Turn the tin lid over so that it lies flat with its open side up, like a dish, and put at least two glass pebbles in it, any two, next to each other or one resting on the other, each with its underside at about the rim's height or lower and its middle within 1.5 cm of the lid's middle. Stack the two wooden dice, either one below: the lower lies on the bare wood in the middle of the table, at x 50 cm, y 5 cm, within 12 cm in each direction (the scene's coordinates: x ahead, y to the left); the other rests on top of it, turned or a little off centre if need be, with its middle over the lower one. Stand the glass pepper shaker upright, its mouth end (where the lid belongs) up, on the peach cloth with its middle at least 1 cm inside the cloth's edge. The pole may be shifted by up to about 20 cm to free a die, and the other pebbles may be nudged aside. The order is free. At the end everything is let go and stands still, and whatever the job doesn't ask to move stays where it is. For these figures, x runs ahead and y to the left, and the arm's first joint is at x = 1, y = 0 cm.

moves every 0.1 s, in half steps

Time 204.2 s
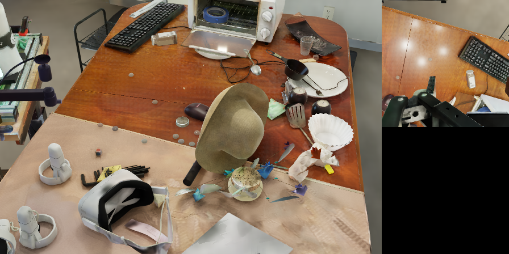C541 R410620625498598517496483598088e296570586

R513522485502508498476
R528542468502518498476
R541562453503526495478
R534552458504522497495
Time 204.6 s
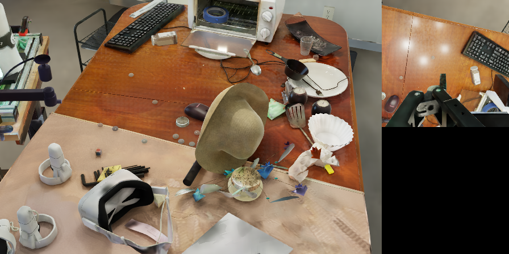C541 R414626621500598518502482598064e296570587

R536556456503526495500
R538556457505530495500
R542560455507534493500
R543566450509538494500
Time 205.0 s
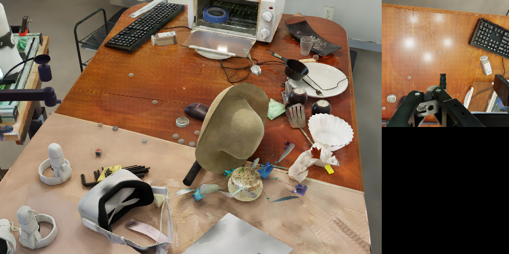C541 R419634614504598520516480597064e296569590

R545568450509540494500
R537556460509536494500
R539556463513538495500
R541558463515542495500
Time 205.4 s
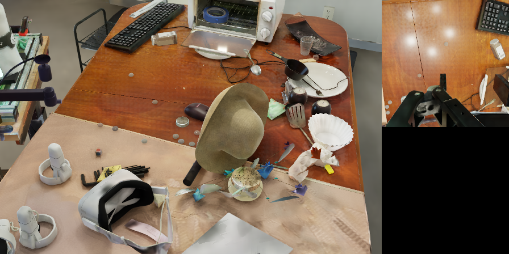C541 R425644607511597521533476591064e298568592

R535546470515536495500
R536552468515540495500
R542554465517544494500
R534540475513534495500
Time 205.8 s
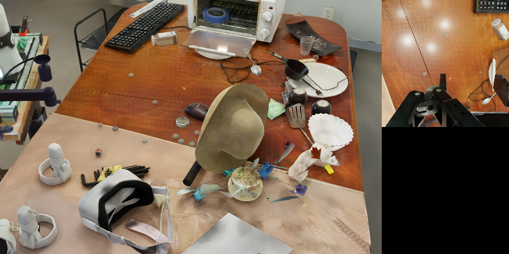C541 R430652601517595524549470582064e301567593

R534546468516538497500
R538548466520542496500
R544556458524548495500
R546564454524552497500
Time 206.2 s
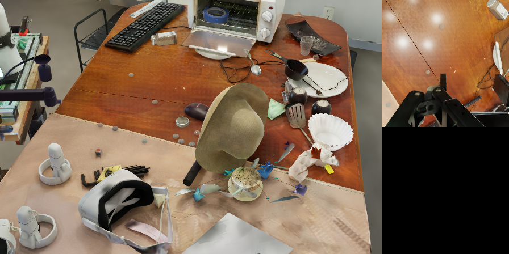C541 R436659596525593528563463568064e306564594

R547566451524552497500
R548566453526552499500
R548566453526552499500
R548564453529550500500
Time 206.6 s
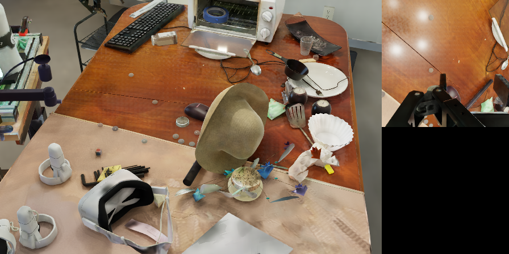C541 R442669588533589532578455543064e316561591

R548564455529548500500
R548564457529546500500
R552562457528546498500
R558560453528544498500
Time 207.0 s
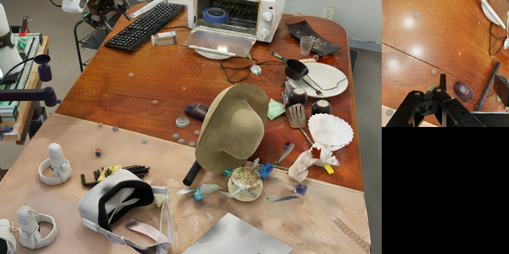C541 R446679582542583536586451515064e328558587

R561560451529544500500
R563560448529542502500
R564564444529542502500
R564564446531540502500
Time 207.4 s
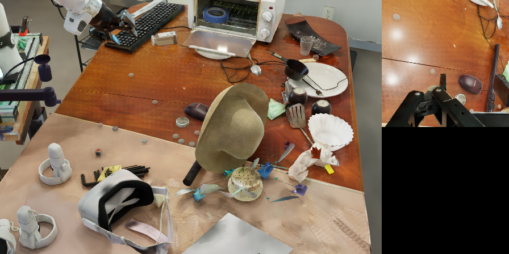C541 R452688575550578539586452486064e344558584

R565566448533538501500
R566566445533538501500
R568568443535538501500
R567572439535538501500
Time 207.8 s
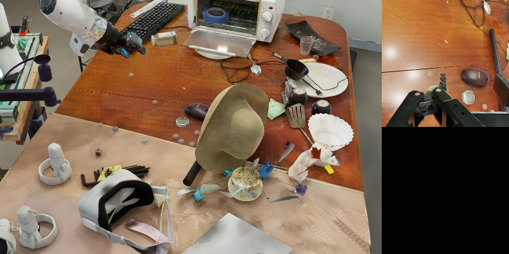C541 R459698569556571542582459460064e362561584

R567574437535536501500
R566574433535536503500
R555556448527526501500
R555554450527526503500
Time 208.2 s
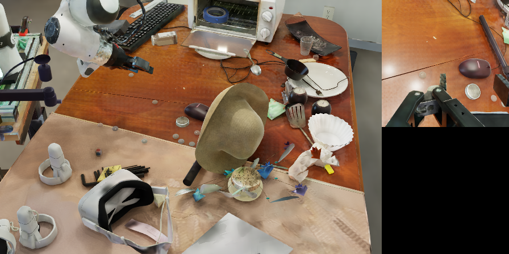C541 R465708561562565544575468442064e379568582

R557554449531528502500
R552542457527524501500
R553552452529524500500
R555560452531524502500
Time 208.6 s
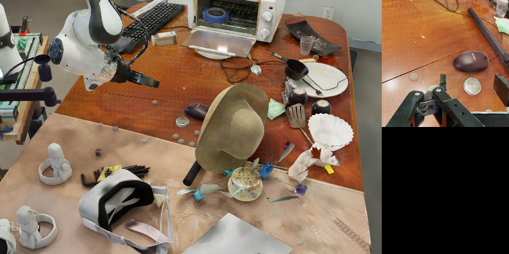C541 R471716555566560545568478430064e390576579

R556558454529524502500
R559570457529522502500
R560576463529520500500
R559574469527520501500
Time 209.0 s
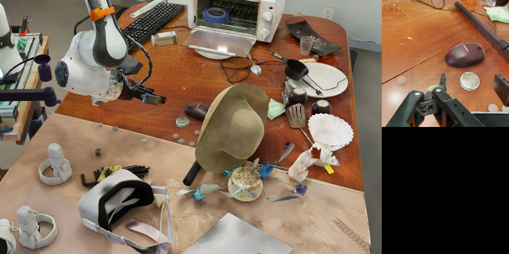C541 R476725550569555546561490421064e399586574

R550560475522516499500
R543552483516512499500e534560466
R540540488514510497500
R537530490512510498500
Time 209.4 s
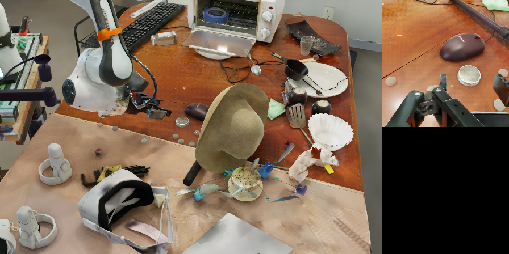C541 R480735548570553547557497418064e405596570

R533522491509510496500
R529518492509508496500
R525514495507506496500
R525512495505506497500
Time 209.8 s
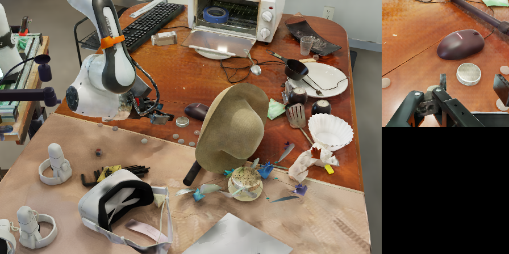C541 R482739548571552548556500417064e407600568

R524512495503504495500
R524512497503504495500
R522510496503504495500
R519506494503504495500
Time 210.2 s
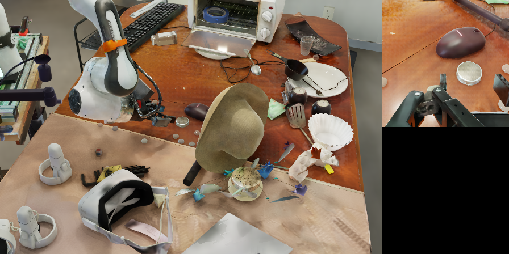C541 R483741549571552548556500417064e408602568

R517500494503504495500
R517496492503506495500
R517494492503506495500
R515492495503506495500
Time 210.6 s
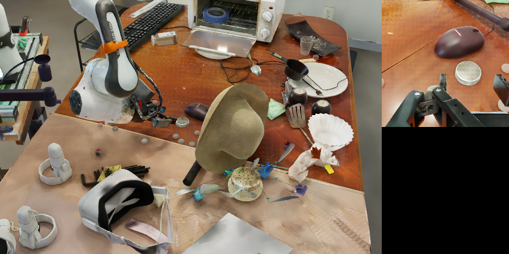C541 R484742548572551547555500416064e408603567

R511494496
R507496496
hold
hold
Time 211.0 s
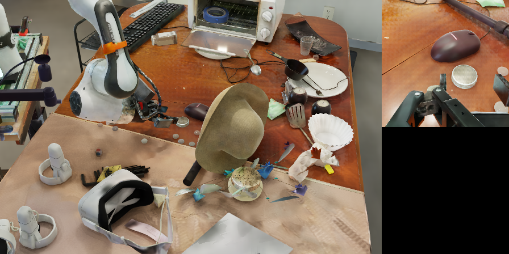C541 R485741548573550547554500416064e408603567

hold
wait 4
R514514509
R526526517
R533534522
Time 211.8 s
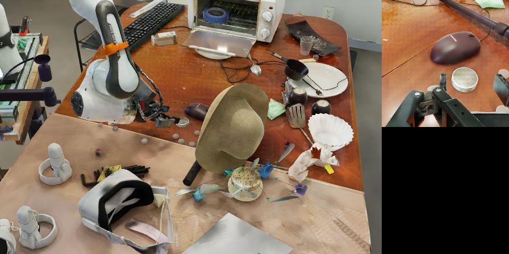C541 R487742549574549547553501415064e409604567

R526534519
R523534514
R520530510495498503500
R518524509495498503500
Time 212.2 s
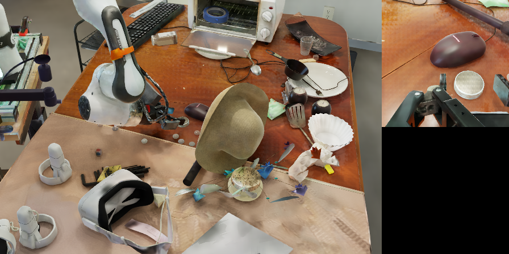C541 R491745552574548548554501416064e411608567

R518522507495500505500
R513518505495500505500
R511518506495500505500
R511518506
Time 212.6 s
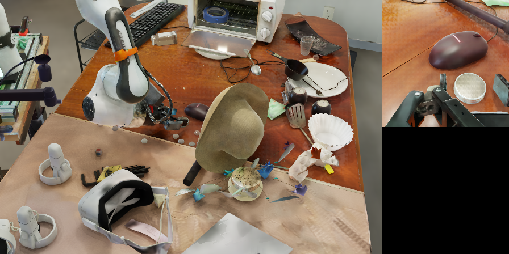C541 R493747553574548548554501416064e412610568

R511518506
R509516504
R507514503
R502510502
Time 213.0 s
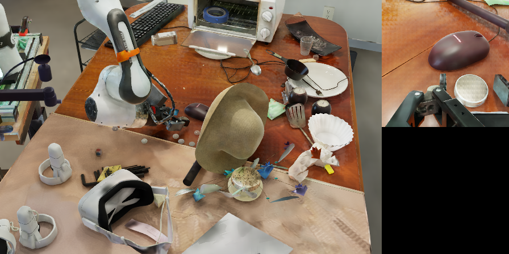C541 R494748553573548548554501416064e412611568

R502508500
R500506498
R500506498
R500506500
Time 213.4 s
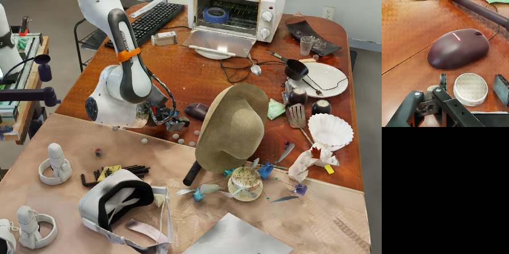C541 R494749553573549547554500416064e413612568

hold
hold
hold
R497498496
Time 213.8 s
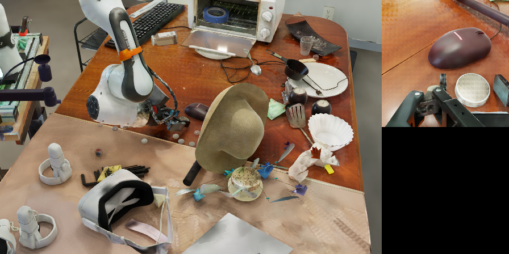C541 R495750554573550547554500416064e413612569

R497498496
R497498496
R500498500
hold
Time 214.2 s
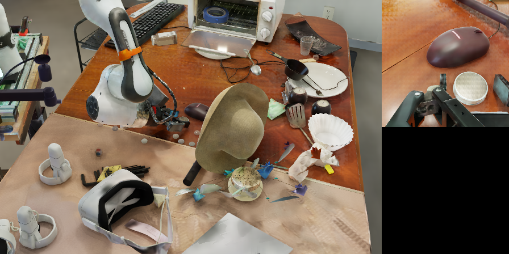C541 R494750553573551547554500416064e413612569

hold
hold
R500498502502500500460
R500498500502500500460
R500498500502500500460
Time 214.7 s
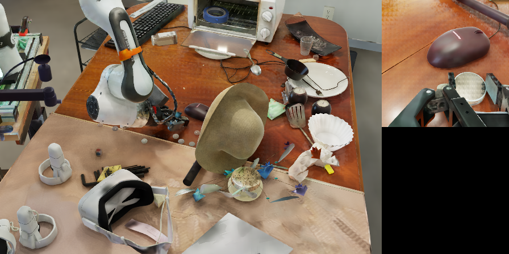C541 R495750553573551547554500416044e413612569

R500498500500500498460
R498498500500500498460
R498498500500500498460
R498498500500500498460
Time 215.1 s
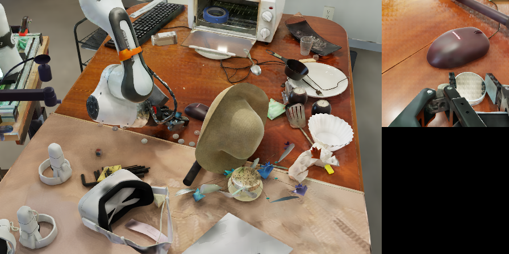C541 R495750553573550547554501416043e413612569

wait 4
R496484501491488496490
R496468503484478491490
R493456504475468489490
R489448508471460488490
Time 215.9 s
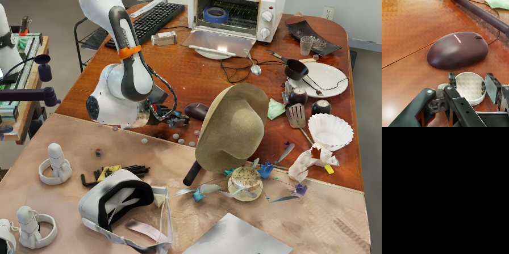C541 R495747553572550549560491421043e413611570

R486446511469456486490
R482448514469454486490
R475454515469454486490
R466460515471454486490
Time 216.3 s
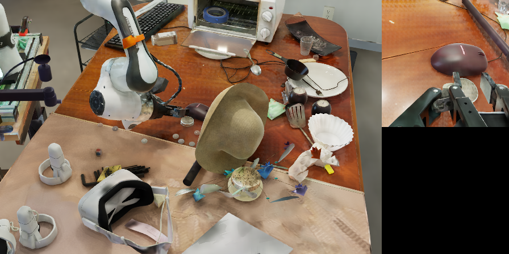C541 R494740553565552555574473438028e412607571

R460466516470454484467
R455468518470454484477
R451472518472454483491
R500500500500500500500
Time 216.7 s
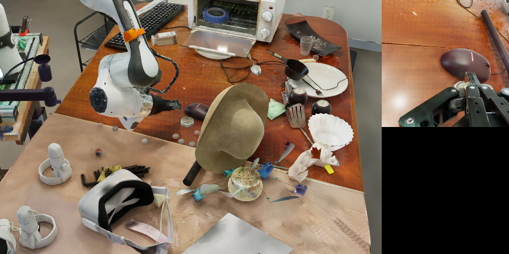C541 R491737554559554560580458458000e411605572

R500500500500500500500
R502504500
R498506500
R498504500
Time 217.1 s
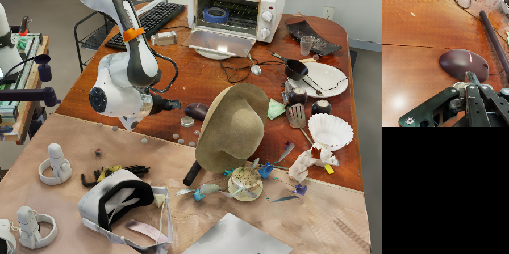C541 R491737554560553560580459456000e411604572

R501510496511504512540
R504516489523510522540
R507520484533516532540
R508524480536516535540
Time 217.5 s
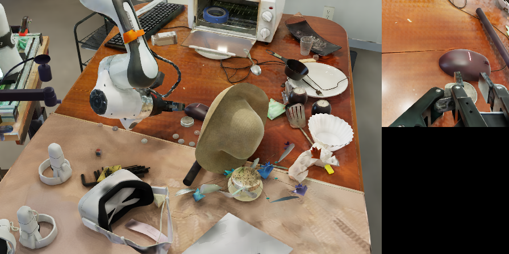C541 R491737553560552561580471447035e411606571

R510528478539516539535
R510528480536514537522
R509524484528510529510
R507524486519504521500
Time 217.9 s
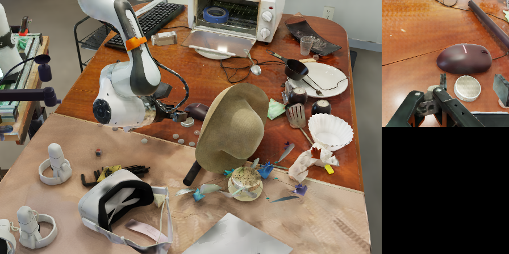C541 R492739551558550564577492437064e412610568

R507522486513500516500
R507522486511498512500
R509520486508498511500
R506518489506498509500
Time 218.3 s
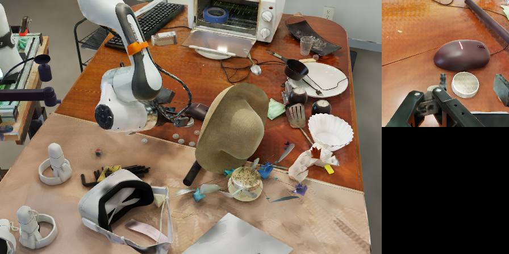C541 R493741549558550565576497435064e413613567

R503514493504496507500
R502510498504496507500
R502508500504496507500
R500508500504496507500
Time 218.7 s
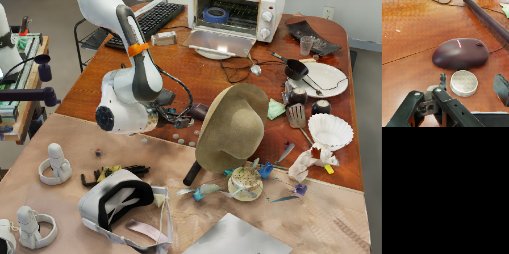C541 R494742549557550565576498435064e413614566

R500508498503494505500
R501508496501496504500
R501506496
R500506498
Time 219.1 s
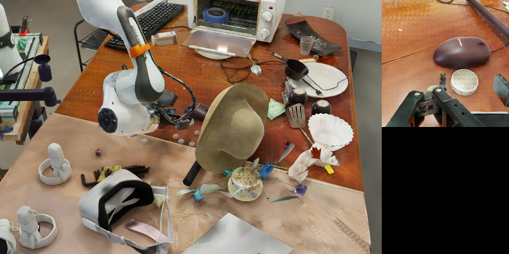C541 R494742548555550567577500436064e413615565

hold
hold
hold
hold
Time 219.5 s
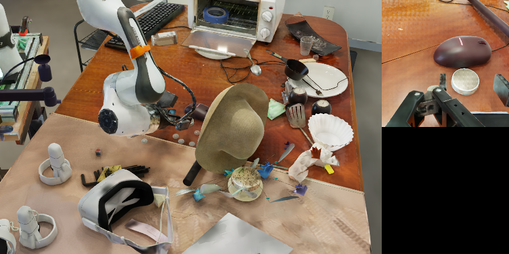C541 R494743548555550567577500436064e413616564

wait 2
R508510509
R514518518
R517526523
R516524519
R515526515
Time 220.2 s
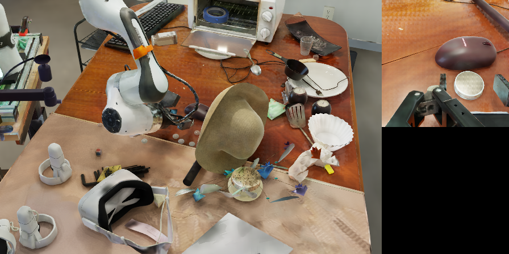C541 R495745551554551567578501437064e413617565

R517522511
R516520509
R518518509
R518518509
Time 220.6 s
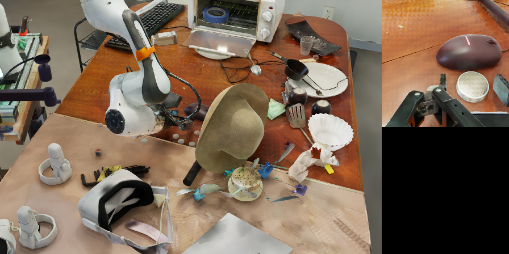C541 R496748553553551568579501438064e414619565

R518518509
R518516507
R517512503502506498500
R515508501502506498500
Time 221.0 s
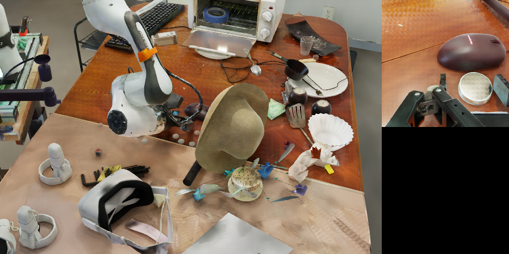C541 R496749555552551568579501438064e414620566

R514506499502506498500
R514504497502506498500
R514502497502506498500
R510502498
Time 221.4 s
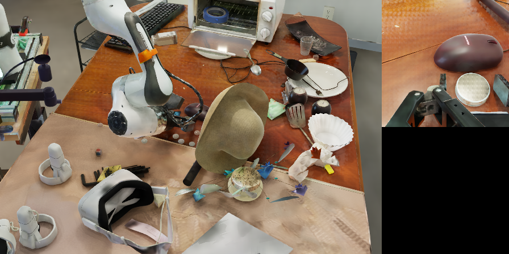C541 R498749554554550567578501437064e415621566

R504502501
R502502500
hold
hold
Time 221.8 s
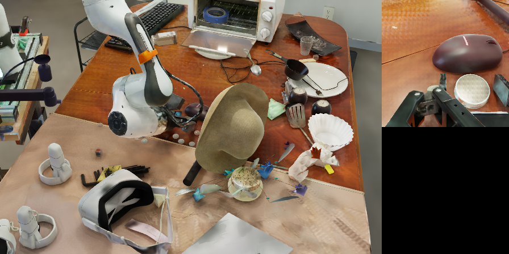C541 R498750555555550567577501436064e415621566

hold
hold
hold
hold
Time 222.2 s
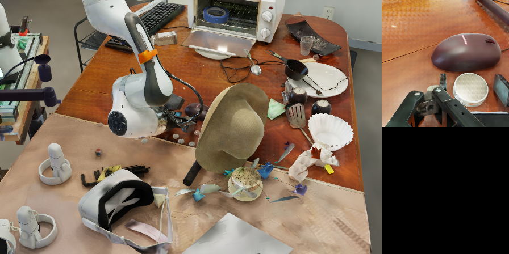C541 R498750554555550567577501436064e415621566

hold
hold
R498500502500500500460
R498500500500500500460
R498500500500500500460
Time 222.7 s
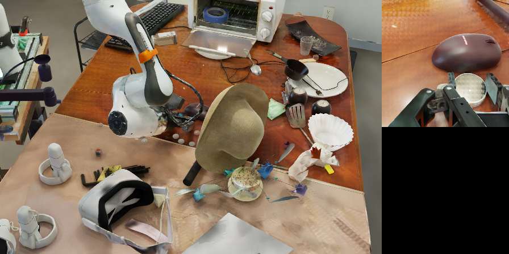C541 R498750554555550567577501436044e415621566

R498500500500500500460
R498500500500500500460
R498500500500500500460
R498500500500500500460
